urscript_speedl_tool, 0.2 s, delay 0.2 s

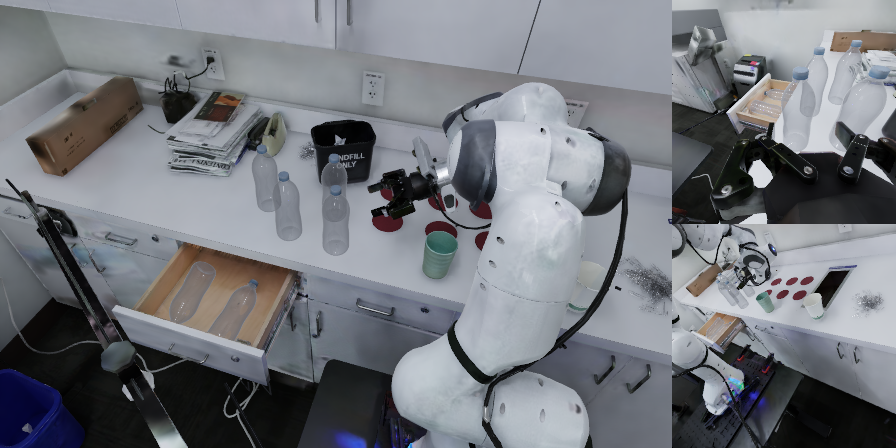R 86 727 818, -93 37 -4, -5 0 100, 87. Camera 893, 0 70 71, 100 0 0

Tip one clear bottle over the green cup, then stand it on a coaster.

speedl(in_tool([-0.018, 0.005, 0.083, 0.06, 0.00, -0.02]), a=5)
rq_move(2)
